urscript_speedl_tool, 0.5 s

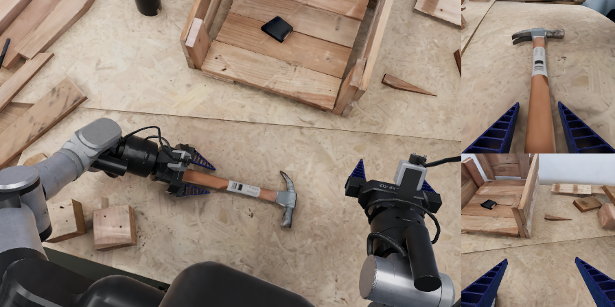R 310 868 192, 17 56 81, 98 0 -20, 103. L -53 1106 214, 88 43 -21, -23 0 -97, 59. Camera 1120, 0 97 25, 100 0 0

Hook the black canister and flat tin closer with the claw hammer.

speedl(in_tool([0.000, 0.000, 0.000, 0.00, 0.00, 0.00]), a=5) # right
rq_move(0) # right
speedl(in_tool([-0.002, 0.002, 0.000, -0.01, 0.00, 0.01]), a=5) # left
rq_move(208) # left
